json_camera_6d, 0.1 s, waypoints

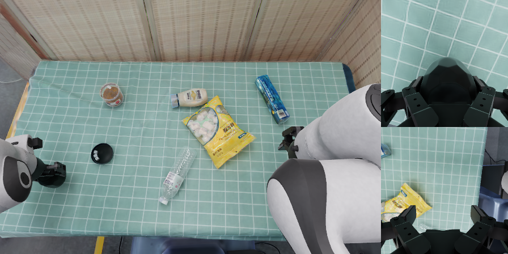R 228 96 551, 1 36 93, 3 93 -36, 85. L -481 170 798, -1 38 92, 97 -23 11, 71. Camera 860, -2 -37 -93
{"right": {"position": [0.228, 0.096, 0.551], "rotation": [1.000, -0.030, -0.004, 0.027, 0.933, -0.359], "gripper": 0.085}, "left": {"position": [-0.481, 0.170, 0.798], "rotation": [-0.251, -0.896, 0.366, 0.968, -0.227, 0.106], "gripper": 0.071}}

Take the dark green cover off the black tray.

{"right": {"position": [0.228, 0.096, 0.551], "rotation": [1.000, -0.030, -0.004, 0.027, 0.933, -0.360], "gripper": 0.085}, "left": {"position": [-0.480, 0.180, 0.817], "rotation": [-0.234, -0.899, 0.369, 0.972, -0.221, 0.076], "gripper": 0.031}}
